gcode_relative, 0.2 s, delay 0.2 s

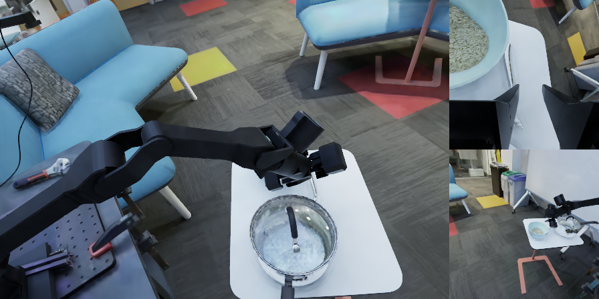R 654 -98 84, 63 -1 -77, 62 -59 51, 32. Camera 322 -390 628, 27 66 -70, 84 -52 -18

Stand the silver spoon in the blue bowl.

G91 G1 X-2.6 Y-3.0 Z-16.5 A-2.2 B0.8 C-3.2 S45.3
